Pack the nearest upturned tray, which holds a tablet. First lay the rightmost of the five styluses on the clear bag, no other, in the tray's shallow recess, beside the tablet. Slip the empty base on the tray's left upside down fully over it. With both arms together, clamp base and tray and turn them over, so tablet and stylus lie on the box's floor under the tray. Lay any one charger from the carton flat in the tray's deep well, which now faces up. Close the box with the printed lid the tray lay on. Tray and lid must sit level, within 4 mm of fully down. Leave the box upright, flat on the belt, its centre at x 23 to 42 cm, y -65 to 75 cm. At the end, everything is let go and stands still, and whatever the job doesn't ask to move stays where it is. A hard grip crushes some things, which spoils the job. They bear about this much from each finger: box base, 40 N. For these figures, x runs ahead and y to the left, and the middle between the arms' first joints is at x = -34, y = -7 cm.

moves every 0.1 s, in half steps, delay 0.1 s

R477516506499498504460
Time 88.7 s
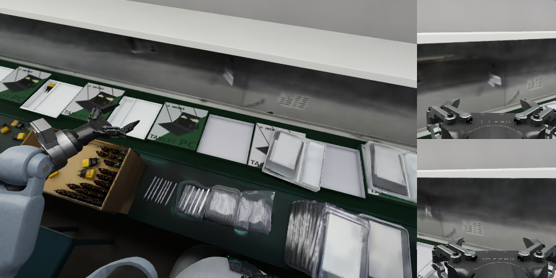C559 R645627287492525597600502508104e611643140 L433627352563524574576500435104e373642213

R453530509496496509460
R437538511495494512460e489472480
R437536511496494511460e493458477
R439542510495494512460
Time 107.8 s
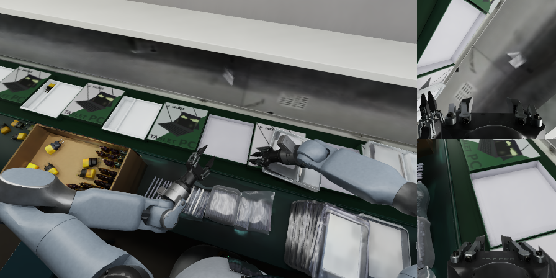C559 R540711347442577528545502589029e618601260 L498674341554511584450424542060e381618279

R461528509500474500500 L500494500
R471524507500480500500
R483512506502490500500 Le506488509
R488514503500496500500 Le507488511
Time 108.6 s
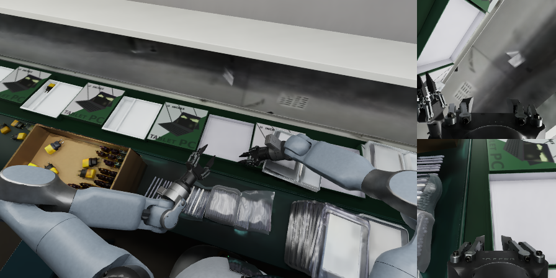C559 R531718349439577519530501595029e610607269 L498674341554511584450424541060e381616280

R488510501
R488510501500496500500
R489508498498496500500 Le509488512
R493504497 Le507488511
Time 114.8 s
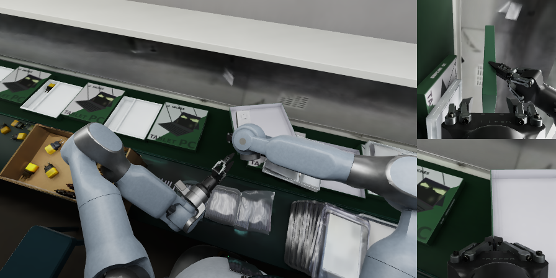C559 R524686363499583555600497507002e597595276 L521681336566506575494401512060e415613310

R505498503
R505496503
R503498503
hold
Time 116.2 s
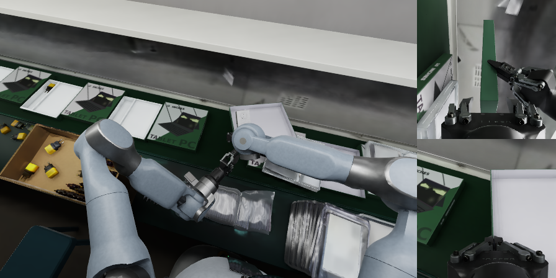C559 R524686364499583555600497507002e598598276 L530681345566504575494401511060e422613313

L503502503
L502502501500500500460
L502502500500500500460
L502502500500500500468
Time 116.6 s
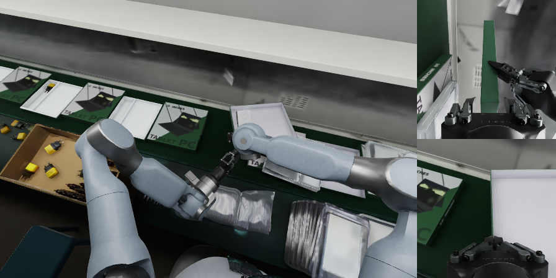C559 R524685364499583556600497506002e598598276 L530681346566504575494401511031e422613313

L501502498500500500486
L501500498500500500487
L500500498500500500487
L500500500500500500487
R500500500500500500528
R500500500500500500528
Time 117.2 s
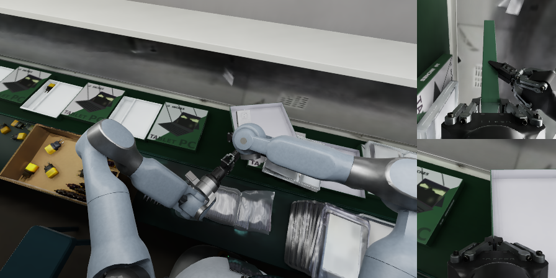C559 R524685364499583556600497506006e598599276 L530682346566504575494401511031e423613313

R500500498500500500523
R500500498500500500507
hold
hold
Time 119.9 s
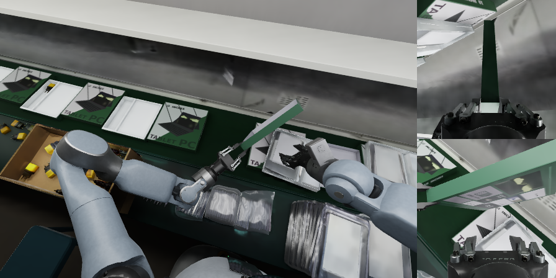C559 R572666334491575565588475541059e636589219 L533669344576499565438470572031e405615304

R576496492496498501500 L517448467469508481490
R578498490495500503500 L518458473467508481490e465500473
R577498488495502505500e504498448 L519462477466508479490e467510473
R572496483495504505500e500492449 L516474482466506479490
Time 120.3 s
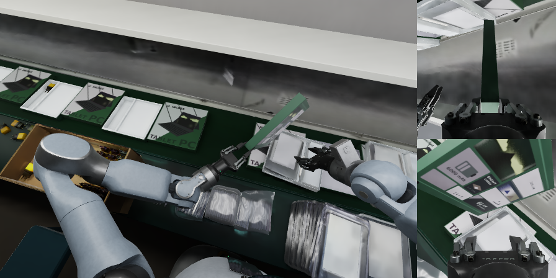C559 R585666331488577562587479544059e638589207 L537661340580503560440497580031e399612299

R574494482497506505500 L516482482467506481490
R571496479496506507500 L519486485467504481490
R570500475494506508500e499504453 L520484491469504481490e487526489
R573496477496506507500e496496456 L520494491469506481490e487536489
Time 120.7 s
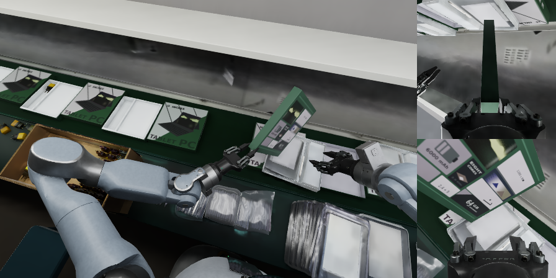C559 R599666326486579559590485542059e638590197 L541658337582507556444524579031e397614297

R573494477496506507500 L516504496467504481490
R572494473496508509500 L517508502467502481490
R570496473496510509500 L519506504467502481490
R569496471494510510500e492490467 L521514503465502482490e505528503
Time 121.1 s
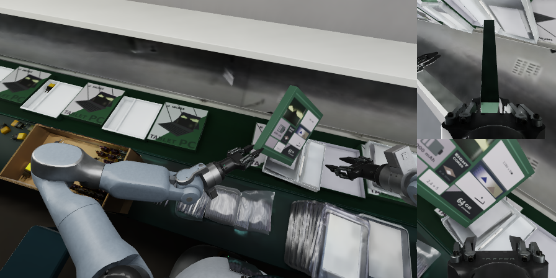C559 R611666321483580558592492538059e638591189 L544660336585510552450550571031e396619297

R571496469494508508500e491486471 L520516506467502481490e507528503
R573494470496510507500 L520522506467502483490
R569494469496510509500 L519524510467502483490
R568496467494510510500e491486480 L521526509465502484490
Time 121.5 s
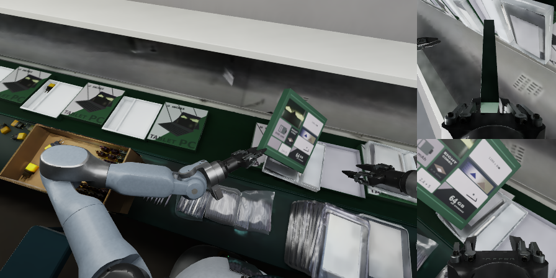C559 R624665314481581555594500534059e636590184 L548664337587511548459572556031e398624298

R570496467494510508500e487470487 L521528511465502484490
R570494467494512508500 L523528511465502484490
R570494465494512510500 L522530513465500484490e527504520
R570494465494512508500e484458500 L521534511465500484490e531498526
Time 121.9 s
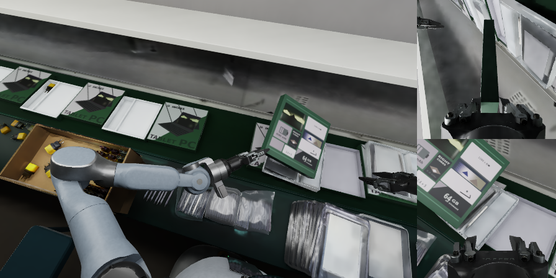C559 R636665307478582552596508527059e634586181 L553671338589513544470589535031e401628300

R570496465494512508500e481446509 L523534511468500485490
R571496463492510508500 L526538512468500485490
R571498463492512508500 L529542510466500486490e536510522
R548498476495508503500e486460518 L516526508480500492490e530488522
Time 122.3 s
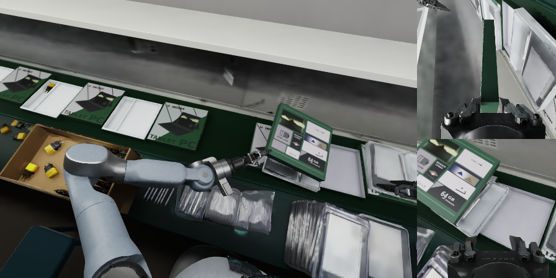C559 R648664300476583550597516520059e632580182 L558678339590514541480597511031e406630304

R520498491e481450523 L516526506486500495490
R505502497 L522530505482500492490
R503506495 L523538501480502492490e538502520
R503502497e482462521 L515528505486500495490e536486522
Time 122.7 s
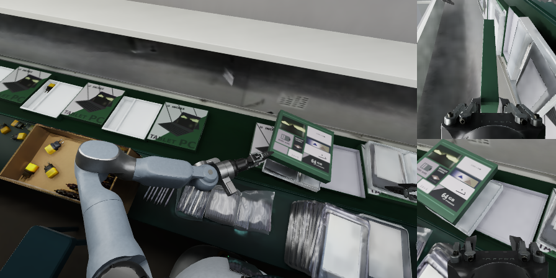C559 R651664299476584550597516519059e629574185 L562685340591515538485599498031e412631307

Re478452528 L514520505
R505502497 L513516501498500499490
L508516500e528486516
Re483466523 L508514500495500497490e531478517
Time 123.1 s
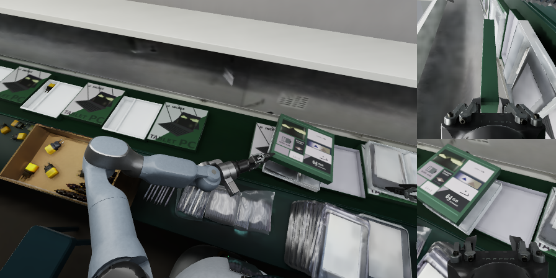C559 R651664299477584549597516518059e627569188 L564689340591515538486599495031e417630310

Re478458528 L508510500
R503500497 L507510503
L506512501498500499490
L504508501e519488510
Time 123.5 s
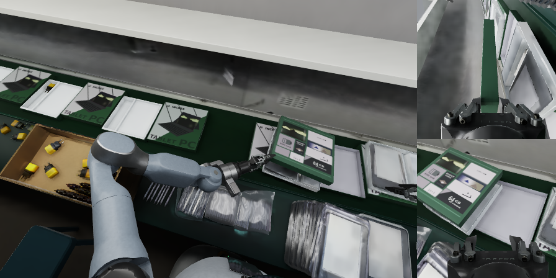C559 R651664299477584549597516518059e626566190 L566691340592515537487599494031e421628312

Re489480515 Le516484508
Re489482513 L502496501
hold
hold
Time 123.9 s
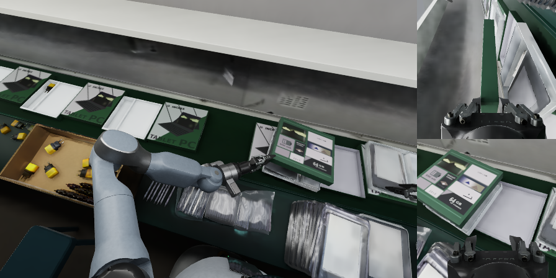C559 R651664299477584549597516518059e625564191 L566691340592515537487599493031e423627313

hold
hold
hold
hold
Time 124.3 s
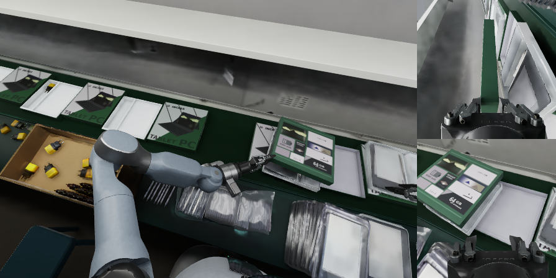C559 R651664299477584550597516518059e625564192 L566691340592515537487599493031e423627313

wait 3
L506516501500498502490
L515534501501496504490
L516548496
L512548499e544508514
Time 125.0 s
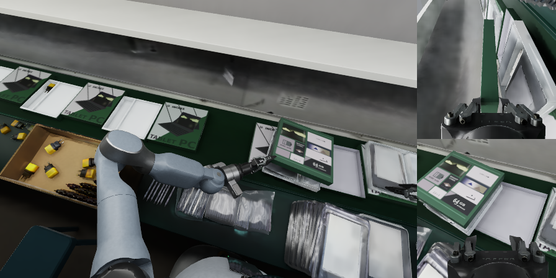C559 R651664299477584550597516518059e625564192 L568696340591516539486599493031e427629314

L505548503500498502490e546502514
L504548501
L495530505
L488518503
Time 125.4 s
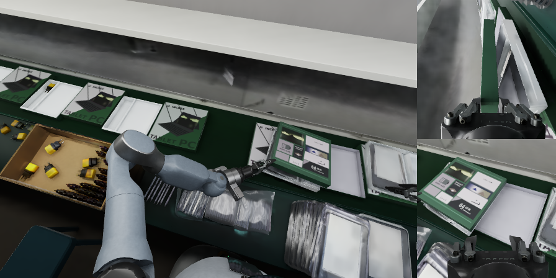C559 R651664299477584550597516518059e625564192 L569704340590516539485599493031e433630316

L485504506e512480505
L483504506e514474507
L485510506499500496490
L483518508496500493490
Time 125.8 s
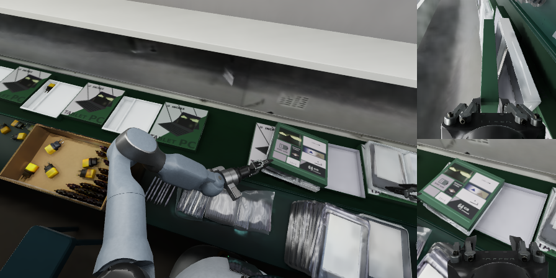C559 R651664299477584550597516518059e625564192 L567704341591515539487599494031e435629316

L481526509494500493490
L480526511495498495490e513504503
L479522507497498497490e518496506
L484516502500500498490
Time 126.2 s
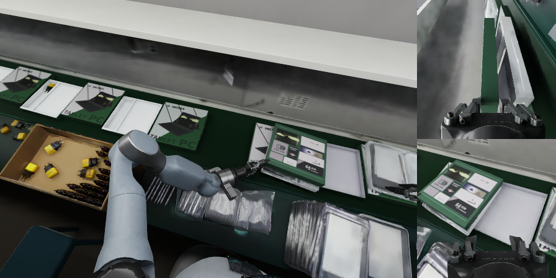C559 R651664299477584550597516518059e625564192 L564708342591511539492599491031e435631316

L485512495
L485510487
L484510485500498502490e514486505
L488512482503500503490e522484507
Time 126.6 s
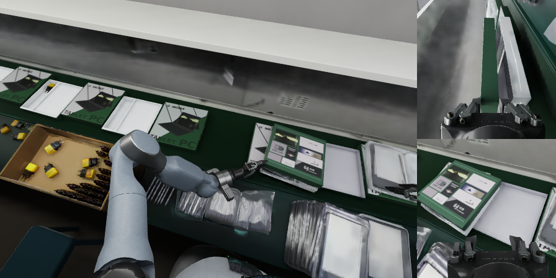C559 R651664299477584550597516518059e625564192 L561709341591510540493599491031e437630316

L492514485505502505490
L493510489507500503490
L493510487
L490510482e513492503
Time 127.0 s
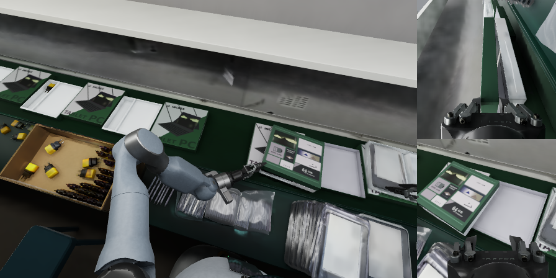C559 R651664299477584550597516518059e625564192 L561710339591510540491600496031e439629317

L485510479e514488505
L485508481
L492508485
L500508490
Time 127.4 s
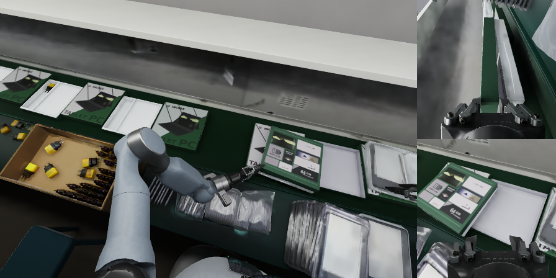C559 R651664299477584550597516518059e625564192 L559710337591510540491600496031e441627318

L502506491499502502514e515490505
L502504491499502502509e519488504
L501498494500502500507
L500496498
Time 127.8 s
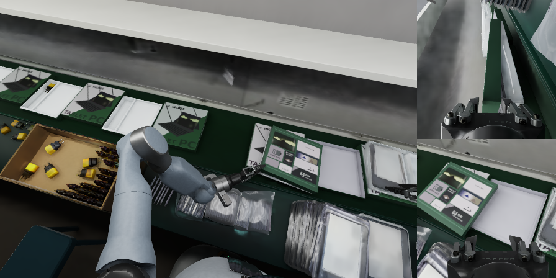C559 R651664299477584550597516518059e625564192 L559710336591510540491599496039e443626318

L492500494
L486502491
L477504489e498488500
L472504488e500486502
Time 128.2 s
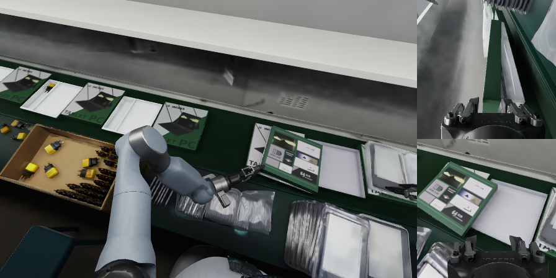C559 R651664299477584550597516518059e625564192 L557710336591510540491600496039e442625318

L474504486
L474504484
L475504490496508509523
L480506492492516516523
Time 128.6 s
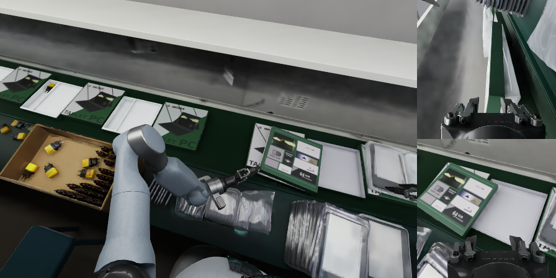C559 R651664299477584550597516518059e625564192 L552710333592513537489599495045e441621318

L483504498492520520517
L482510494492520520505
L487516497495514514500
L491516498497508507500
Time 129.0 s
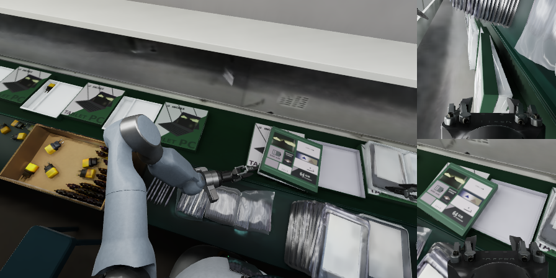C559 R651664299477584550597516518059e625564192 L549711332594524524477597493061e441611318

L493522497499504506500
L494520499499504506500
L495520497497504505500
L494518499497504505500
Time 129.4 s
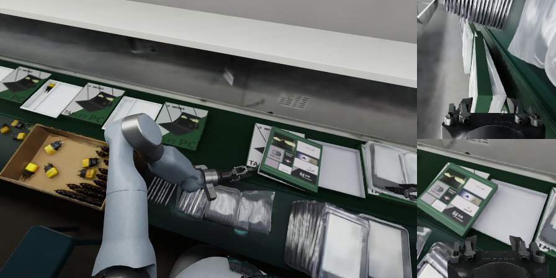C559 R651664299477584550597516518059e625564192 L548714332594528521473596493061e442610318

L496514499
L498508499
L498506499
L497506497
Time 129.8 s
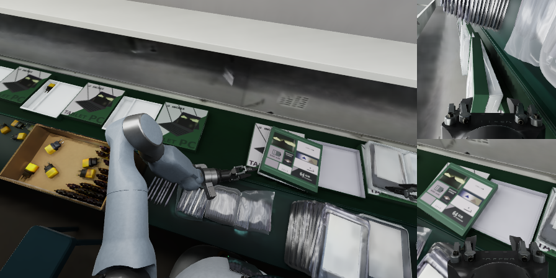C559 R651664299477584550597516518059e625564192 L548715332594529520472596493061e442610318

L497506497
L497506497
L498504499
L500504498
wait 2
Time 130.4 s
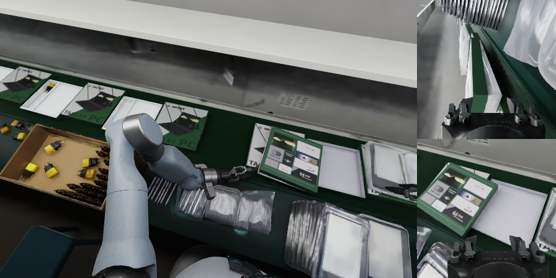C559 R651664299477584550597516518059e625564192 L548716332594529520472596492061e442610318

hold
hold
R494522516501494498460
R487546530503490495460
R482560535501488498460
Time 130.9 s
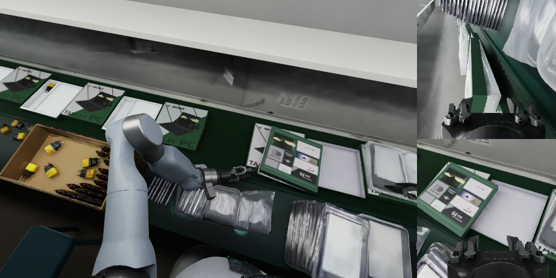C559 R650668302477584550597514522030e626566195 L548716332594529520472596492061e442610318

R482562535501486498470
R486558538503486495481
R486560536503488495493
R484560535501488496500
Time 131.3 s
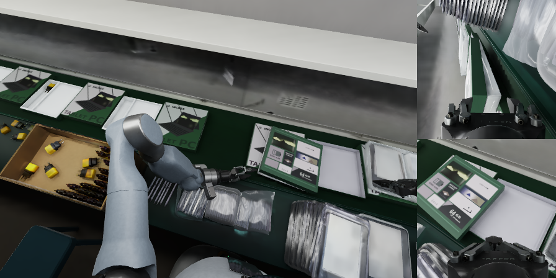C559 R646679310474583549594510532000e630571203 L548716332594529520472596492061e442610318

R484560535501488496500
R486558536501488496500
R484556537503488495500
R486558536503488495500e509534547
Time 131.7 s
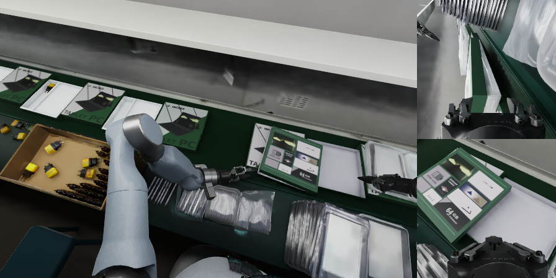C559 R643691317472583548591507540000e632577214 L548716332594529520472596492061e442610318

R484558535501488496500
R484558537501490496500
R482556537501490496500
R482556535501490498500
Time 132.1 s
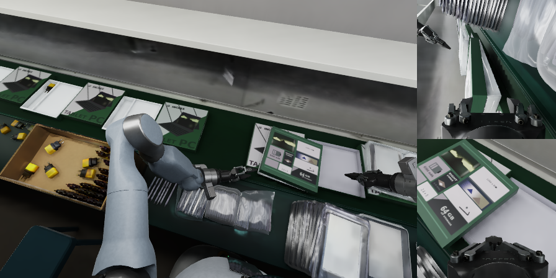C559 R639702324471584547588504548000e632583224 L548716332594529520472596492061e442610318

R482556537503490497500
R480556538501492496500
R479552534501492496500
R487532524e499528523
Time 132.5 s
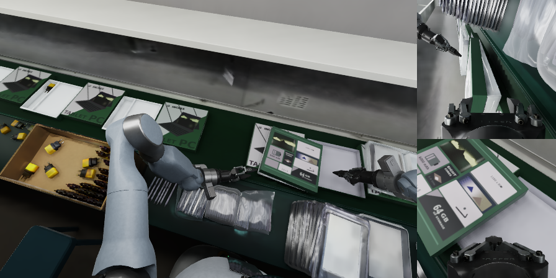C559 R634713332469583546584501554000e632589234 L548716332594529520472596492061e442610318

R492528516e501526514
R490526519
R485526516500498500500
R487520515
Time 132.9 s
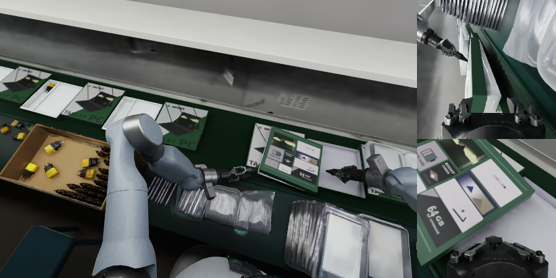C559 R632718335469584546584501555000e631593239 L548716332594529520472596492061e442610318

R495512512
R492504508
R490500509
R489500505
